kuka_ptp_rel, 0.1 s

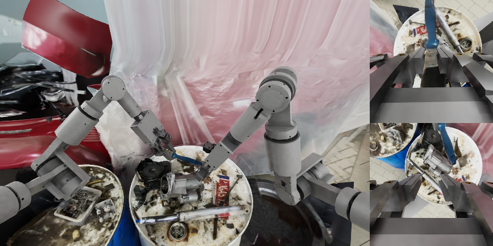R joints 158 -99 -97 -100 28 138 7, 482 -53 317, 24 30 -92, 77 -64 -1, 37. L joints 23 89 -65 -73 -56 102 51, 619 70 263, 0 -47 -88, -92 35 -19, 21. Torso joints 59. Base. Camera 102 2 786, 82 1 -58, 1 -100 -1

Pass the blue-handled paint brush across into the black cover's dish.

R: GRIP(39.2)
L: PTP_REL {A1 0.00, A2 0.00, A3 0.00, A4 -0.07, A5 0.00, A6 0.00, A7 -0.02}
L: GRIP(0.3)
